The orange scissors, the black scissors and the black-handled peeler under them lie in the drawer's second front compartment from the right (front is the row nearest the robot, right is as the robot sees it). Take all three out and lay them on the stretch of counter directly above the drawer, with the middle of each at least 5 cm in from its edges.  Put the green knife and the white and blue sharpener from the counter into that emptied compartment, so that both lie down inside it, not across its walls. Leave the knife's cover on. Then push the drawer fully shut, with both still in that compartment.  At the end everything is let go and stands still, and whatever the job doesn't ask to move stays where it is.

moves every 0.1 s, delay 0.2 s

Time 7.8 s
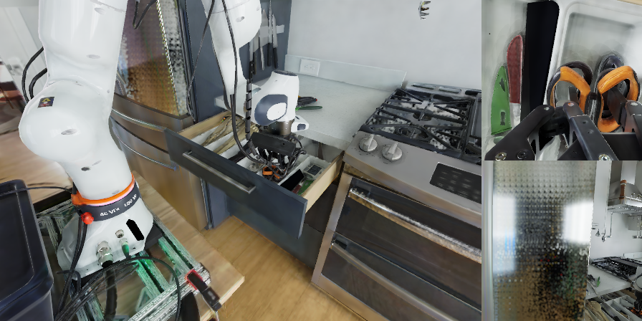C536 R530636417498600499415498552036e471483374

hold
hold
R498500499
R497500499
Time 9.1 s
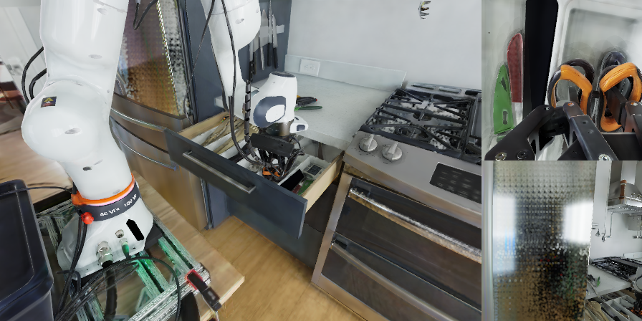C536 R531637418500600500416500554034e471483375

R499499500500500501471
R499498500500500501471
R499498500500500501471
hold
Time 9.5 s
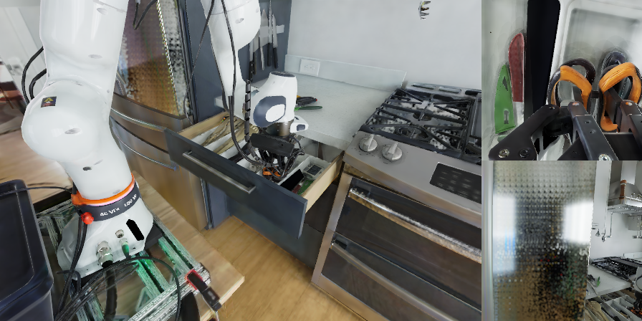C536 R531637418500600500416500554029e471483375

hold
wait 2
R498489498
R498479497500501500490
R494461494503503498490
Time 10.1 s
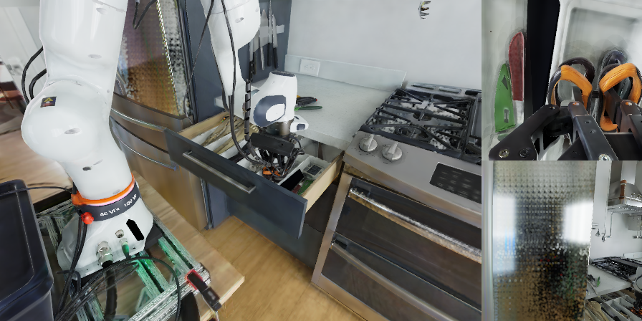C536 R531636418500600500416500554028e470482375

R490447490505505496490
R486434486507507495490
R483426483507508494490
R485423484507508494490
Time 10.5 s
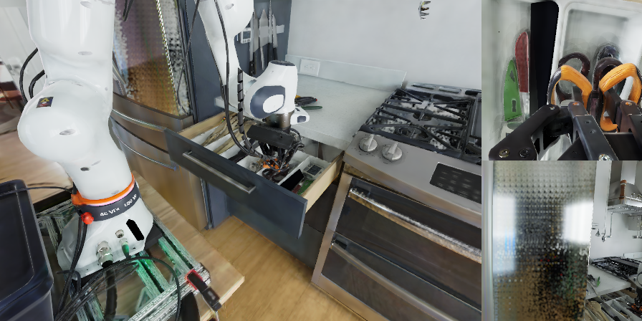C536 R530627417502600503418500557028e463477371

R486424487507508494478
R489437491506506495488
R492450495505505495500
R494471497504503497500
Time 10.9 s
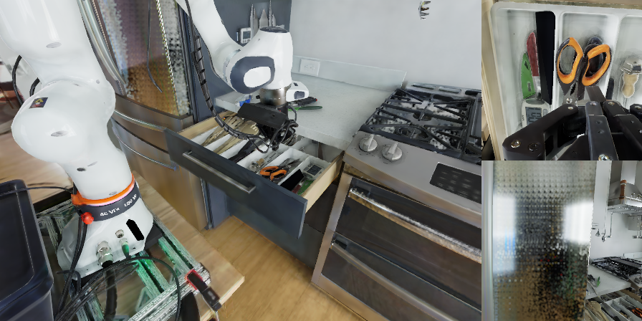C536 R528605414509599510423500564001e443468365

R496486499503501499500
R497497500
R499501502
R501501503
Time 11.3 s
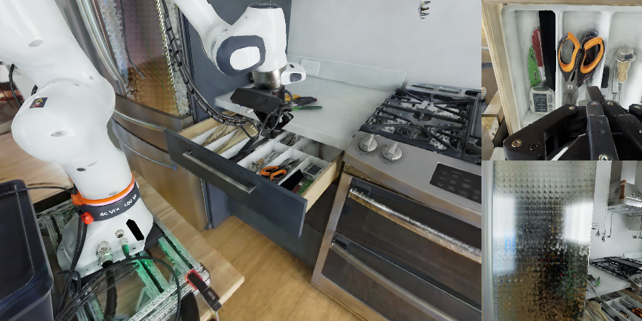C536 R526595412513598513425501566000e431465363

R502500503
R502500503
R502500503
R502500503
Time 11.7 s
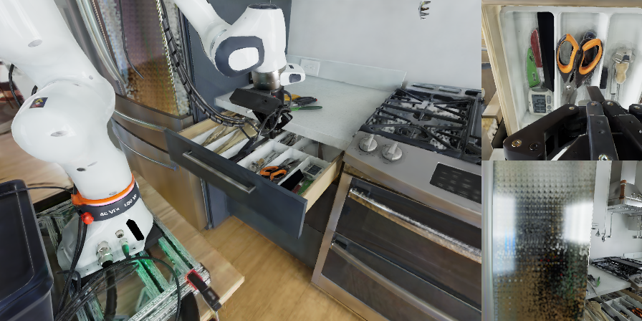C536 R526595412513598514425500566000e430465363

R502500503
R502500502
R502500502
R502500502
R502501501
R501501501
